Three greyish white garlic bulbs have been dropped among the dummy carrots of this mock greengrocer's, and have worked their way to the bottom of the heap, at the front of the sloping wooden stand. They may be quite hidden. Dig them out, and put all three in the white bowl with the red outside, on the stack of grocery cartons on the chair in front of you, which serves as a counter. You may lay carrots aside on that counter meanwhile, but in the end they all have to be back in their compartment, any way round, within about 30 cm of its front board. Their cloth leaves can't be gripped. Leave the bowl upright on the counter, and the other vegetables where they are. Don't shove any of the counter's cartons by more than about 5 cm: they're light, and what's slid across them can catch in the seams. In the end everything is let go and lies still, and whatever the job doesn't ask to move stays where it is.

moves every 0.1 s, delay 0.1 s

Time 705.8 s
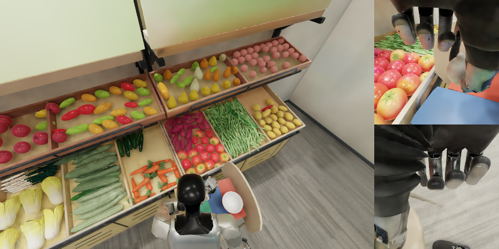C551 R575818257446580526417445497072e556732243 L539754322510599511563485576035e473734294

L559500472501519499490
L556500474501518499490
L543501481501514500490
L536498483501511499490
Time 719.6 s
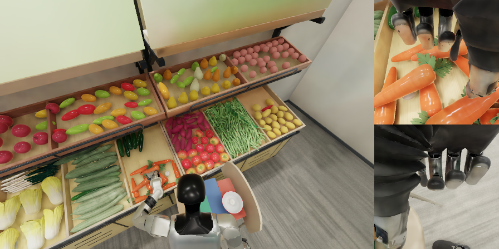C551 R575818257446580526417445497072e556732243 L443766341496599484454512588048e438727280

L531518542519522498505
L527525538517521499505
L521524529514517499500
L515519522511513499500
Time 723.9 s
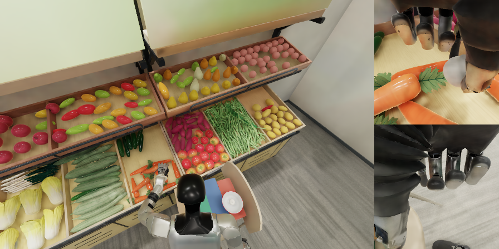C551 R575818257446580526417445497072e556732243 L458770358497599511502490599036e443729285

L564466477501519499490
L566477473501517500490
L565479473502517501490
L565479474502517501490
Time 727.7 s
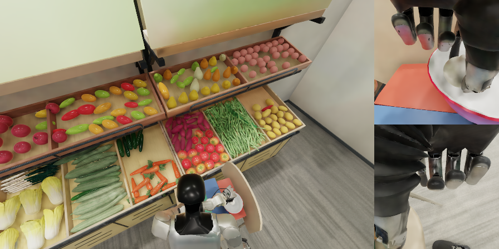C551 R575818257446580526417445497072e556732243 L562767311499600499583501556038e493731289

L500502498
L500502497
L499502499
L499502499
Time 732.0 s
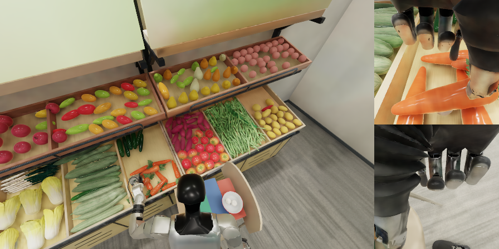C551 R575818257446580526417445497072e556732243 L416769338512599505440503580049e435727269

L491494500
L493495500
L496497500
L498499499
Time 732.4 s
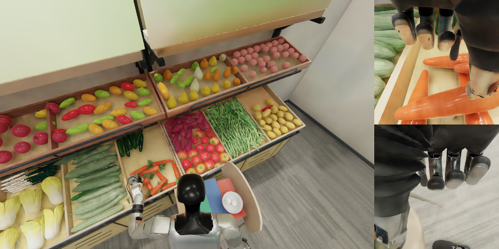C551 R575818257446580526417445497072e556732243 L414767338511599506439502579049e435726269

hold
hold
hold
hold
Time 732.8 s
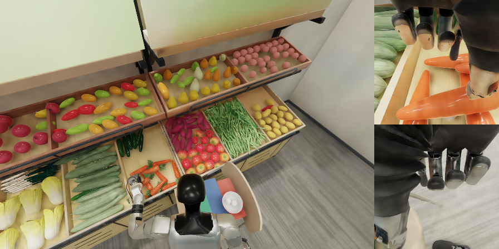C551 R575818257446580526417445497072e556732243 L414767338510599506439502579049e435727269

L501512502
L502525502
L503534502
L503534501
L503530500
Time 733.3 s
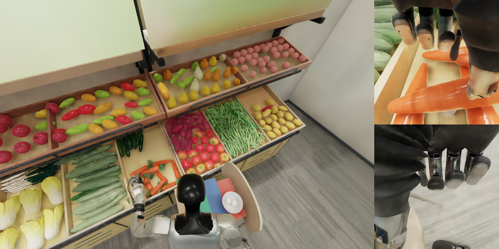C551 R575818257446580526417445497072e556732243 L414774339511599507438501578049e437728271

L504527499
L504518498
L504510498
L503504500499501501460
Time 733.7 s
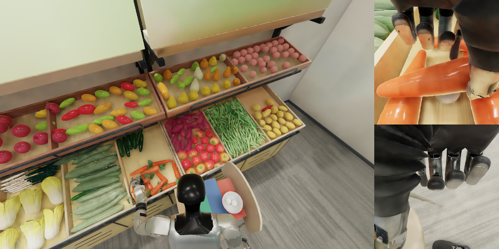C551 R575818257446580526417445497072e556732243 L414781339511599507438501578049e439730273

L504503500499501500460
L504503500499501500464
L504503500499501500465
L503503500499501500465
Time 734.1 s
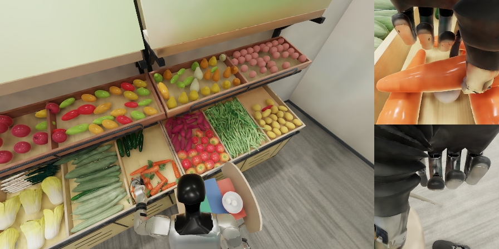C551 R575818257446580526417445497072e556732243 L414781339510599506438501579040e439730273

L502494499
L501485498
L500473499
L496463502
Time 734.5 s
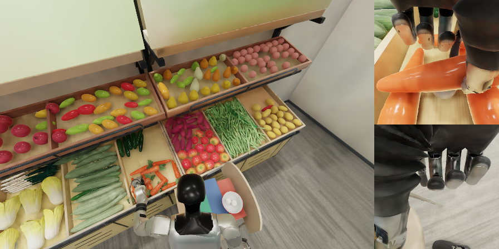C551 R575818257446580526417445497072e556732243 L415780338511599504440504580040e438730272

L497466503
L498471503
L498482503
L498490501
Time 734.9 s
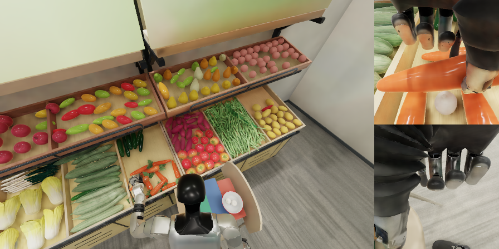C551 R575818257446580526417445497072e556732243 L415770338510599504440503580040e436727270

L497495501
L497495501
L496496501
L496496501
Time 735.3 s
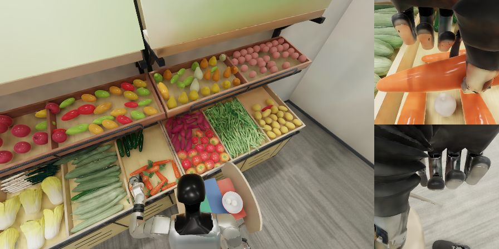C551 R575818257446580526417445497072e556732243 L415769338510599504439503580040e435727269

L497497501
L498498501
hold
hold
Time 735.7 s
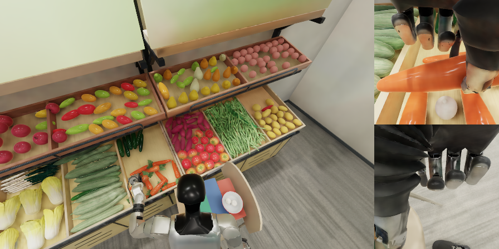C551 R575818257446580526417445497072e556732243 L414768338510599505439502579040e435727270

hold
L512499506502503502490
L524499513504505503490
L545500523508510505490
L556501528510512507490
L556508527509513508490
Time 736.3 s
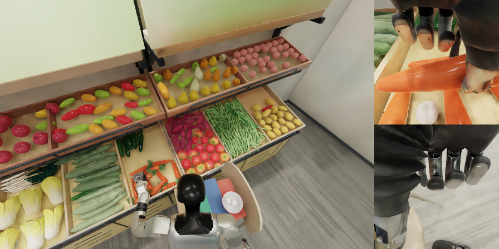C551 R575818257446580526417445497072e556732243 L424768344508599511444495583039e438729272

L549515524508511508490
L530525513504508505490
L514529505501504504490
L505526501500503502490
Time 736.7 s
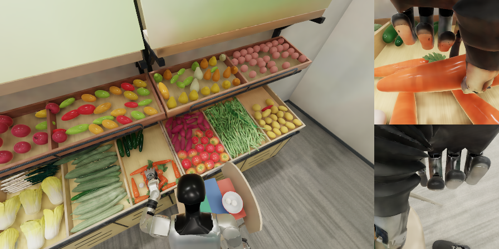C551 R575818257446580526417445497072e556732243 L437773351503598519453485587039e445734276

L506522501
L507514501500502500517
L508508501500502499517
L509503501500502499513
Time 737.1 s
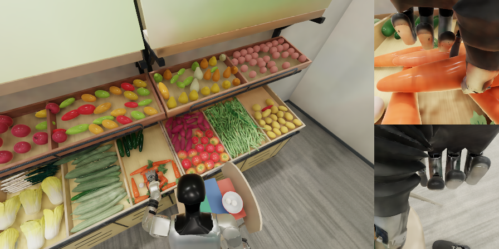C551 R575818257446580526417445497072e556732243 L436780351501598518453484587043e447735277

L509502501
L509502501
L509502501
L507501501
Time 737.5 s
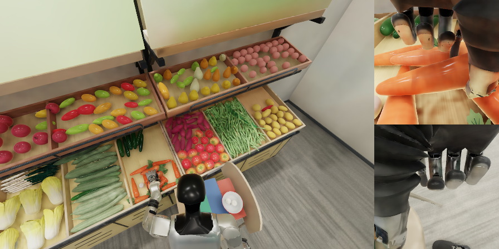C551 R575818257446580526417445497072e556732243 L437780351502598518454485587047e447736277

L504500501
L502499501
hold
hold
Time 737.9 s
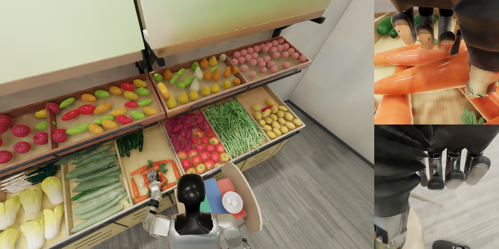C551 R575818257446580526417445497072e556732243 L438780351503598518454485588047e448736277

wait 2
L500487499
L500475498
L487459492500498502500
L473452487500495503500
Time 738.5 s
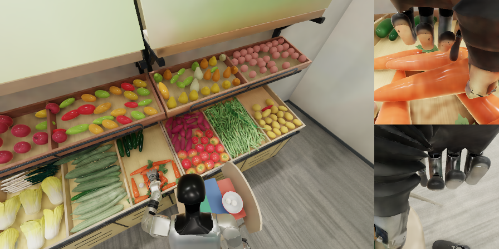C551 R575818257446580526417445497072e556732243 L439776351504598517455486588047e446735276

L454468481500490505500
L444489478499487505500
L444512477498486504505
L447522479498487505505
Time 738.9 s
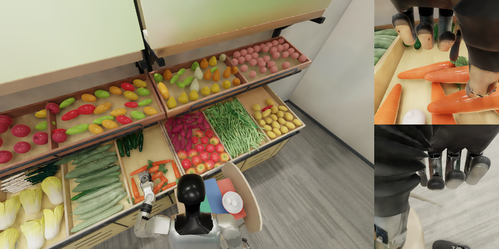C551 R575818257446580526417445497072e556732243 L425768343497599515447485584048e440731270

L460523483498490504500
L469521484498492503500
L482511490499495501500
L490505494
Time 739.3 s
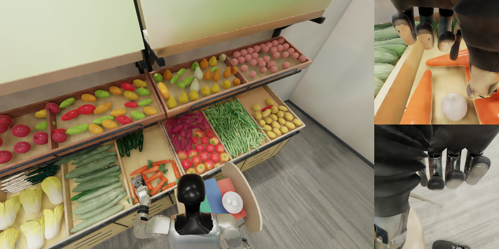C551 R575818257446580526417445497072e556732243 L413775338491599512440485578050e439731269

L494501498
L495500498
L495500498
L497499498
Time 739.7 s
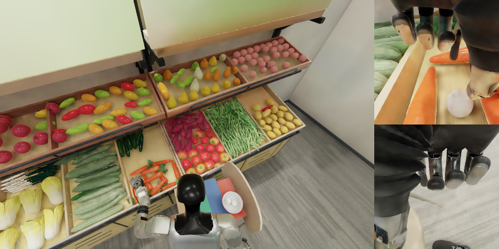C551 R575818257446580526417445497072e556732243 L412776337491599512439485578050e439731269

L498500498
L498500499
hold
hold
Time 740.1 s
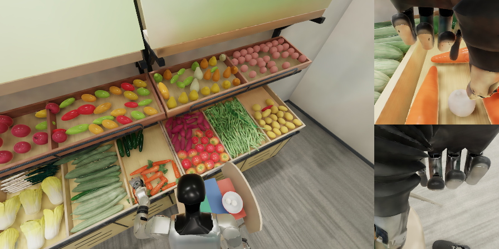C551 R575818257446580526417445497072e556732243 L412776337491599512438485577050e440731269

L498512502
L497525503
L498533502
L500536499
L500530499
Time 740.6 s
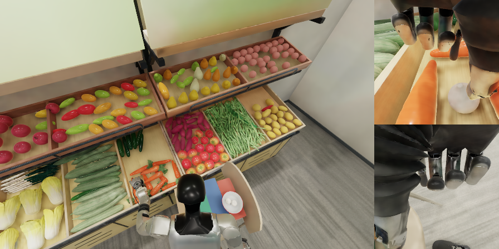C551 R575818257446580526417445497072e556732243 L410782339490599514438483577050e442732274

L500527498
L501519497
L502512496
L504506497499502500460
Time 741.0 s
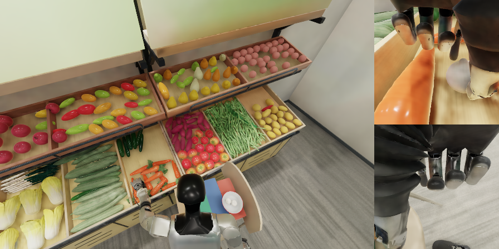C551 R575818257446580526417445497072e556732243 L409790339490599513438484576050e444733280

L505503500499502500460
L505503500499501500468
L505503501499501500468
L504502501500501499468
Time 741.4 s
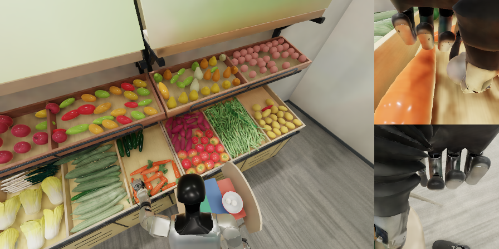C551 R575818257446580526417445497072e556732243 L409790338489599513438483577036e444733280

L504502500
L503502500
L503502500
L502502499
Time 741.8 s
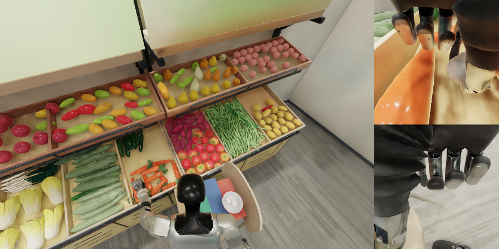C551 R575818257446580526417445497072e556732243 L409790339489599513438483577036e445733280

L502502499
L502502500
L501502499
L501502499
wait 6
L502488498
L503475497
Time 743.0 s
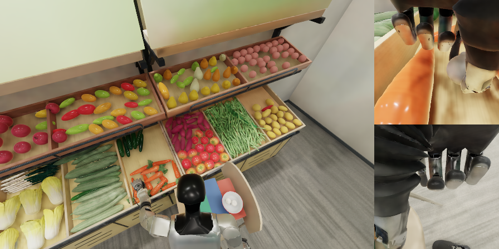C551 R575818257446580526417445497072e556732243 L410790338490599513439484577036e444733278

L502449500500506501490
L495426506503510503490
L510423508503516503490
L530428512504520501490
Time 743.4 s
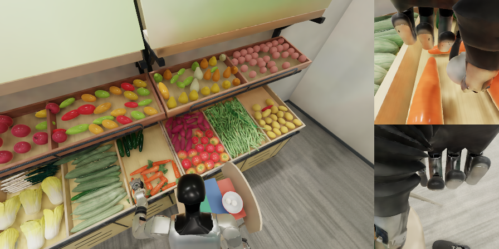C551 R575818257446580526417445497072e556732243 L412777335492599508447489584036e438729268

L551450510503520501490
L559463511503518502490
L566475510503517502490
L565480507502517504490
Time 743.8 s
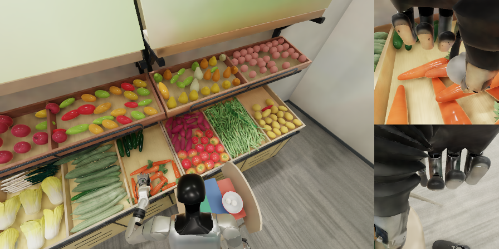C551 R575818257446580526417445497072e556732243 L431764337497600508468492595036e434725264

L566482506502517504490
L565482506502517504490
L566484504502517503490
L566485502501517503490
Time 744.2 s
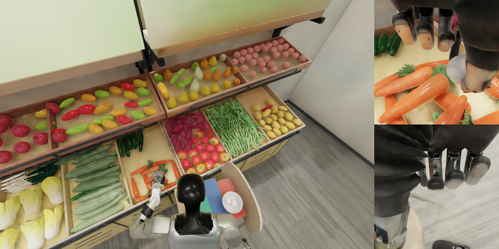C551 R575818257446580526417445497072e556732243 L457759340498600507491493599036e437728270

L566487499501517502490
L566488497501517502490
L565490492501518502490
L566490490502518502490
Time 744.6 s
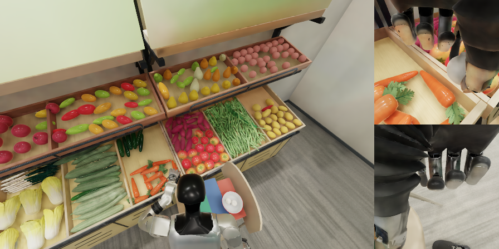C551 R575818257446580526417445497072e556732243 L482756339500600505514496599036e445733279

L565491486502518502490
L564493484502517502490
L562494480501517502490
L562495477501517502490
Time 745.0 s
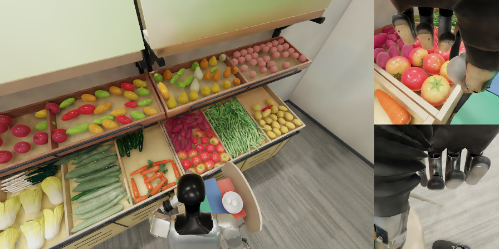C551 R575818257446580526417445497072e556732243 L507754333500600503537497593036e458737285

L560497474501517502490
L561498471501517501490
L560498469501517500490
L560498468501517500490
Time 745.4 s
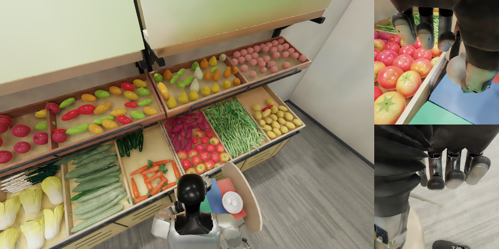C551 R575818257446580526417445497072e556732243 L530754323499600501558500582036e473738287

L560498468501517500490
L562497468501517499490
L559499469501516499490
L556500469500516499490
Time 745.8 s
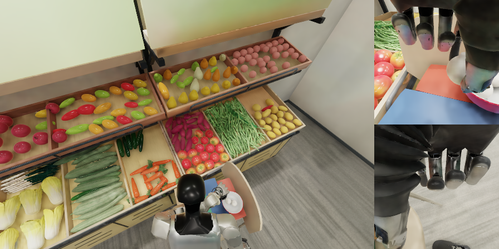C551 R575818257446580526417445497072e556732243 L551754311498600500574501567036e487735286

L545500476500513499490
L537498481500510498490
L520500492500505499490
L511497496
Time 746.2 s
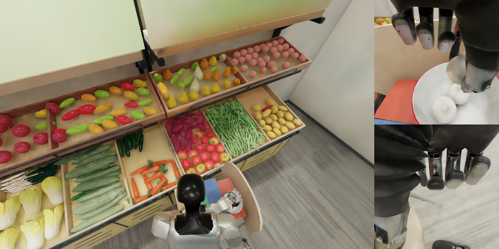C551 R575818257446580526417445497072e556732243 L566755302497600499583503555036e498730284

L504496501
L505493501501499496490
L505492501501499496490
L504493501501499496490
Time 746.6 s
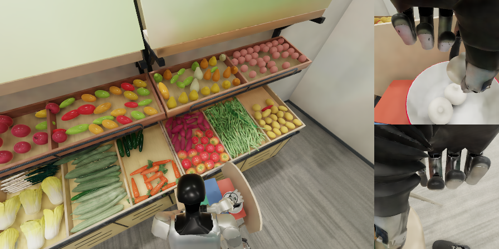C551 R575818257446580526417445497072e556732243 L567756302496600499584504554036e499729284

L503494501
L502495500
L501498500
hold
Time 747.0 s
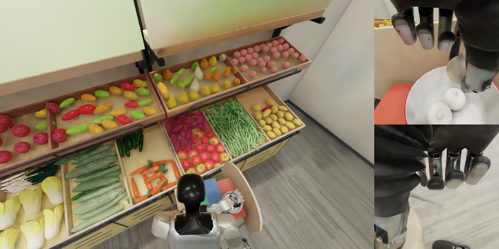C551 R575818257446580526417445497072e556732243 L568754302499600500584501554036e499729284

hold
hold
L500511500
L500522500
L500529499
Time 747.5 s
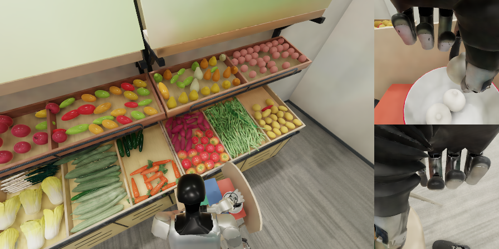C551 R575818257446580526417445497072e556732243 L568756302500600499584500555036e499729283

L499529500
L499524500
L500520499
L500512498500501501514
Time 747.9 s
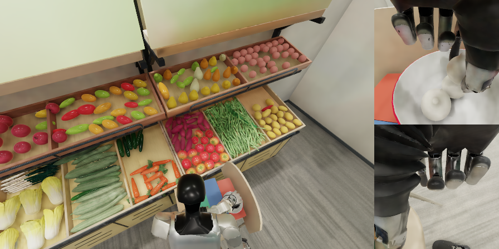C551 R575818257446580526417445497072e556732243 L568764303500600500583500555036e499730282

L500506498500501501514
L500502498500501501511
L500502498
L500502498
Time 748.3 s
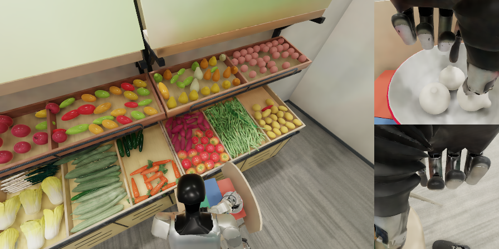C551 R575818257446580526417445497072e556732243 L568766302499600500583501555042e499730281

hold
hold
hold
hold
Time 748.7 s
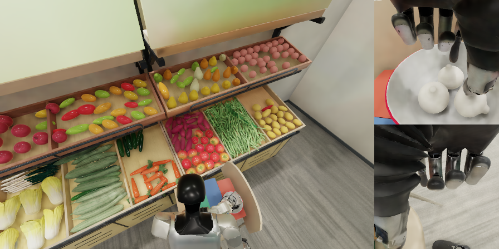C551 R575818257446580526417445497072e556732243 L568767302499600500584501555042e499730281

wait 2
L500487500
L500475500
L488460502500500499507
L474454505500499500507
L453466509501499500514
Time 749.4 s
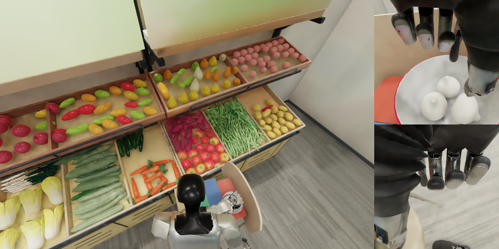C551 R575818257446580526417445497072e556732243 L566758301498600498584503554045e497731283

L442477508501500499512
L439488507501500498515
L443489506501500498511
L458489504501500497509
